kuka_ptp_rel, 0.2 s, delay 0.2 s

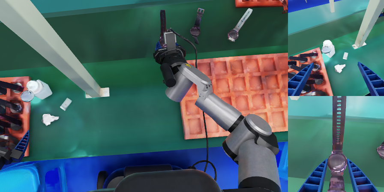R joints -42 -28 47 -74 -2 44 -33, 577 -122 59, 77 8 -63, 11 -99 0, 44. L joints 31 24 57 -124 -87 -76 -36, 251 418 240, 77 -30 -56, -37 -93 -2, 102. Camera 182 -4 1040, 18 -1 -98, -8 -100 0

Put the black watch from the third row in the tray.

R: PTP_REL {A1 -0.08, A2 0.01, A3 0.02, A4 0.18, A5 -0.09, A6 -0.12, A7 -0.06}
R: GRIP(0.0)
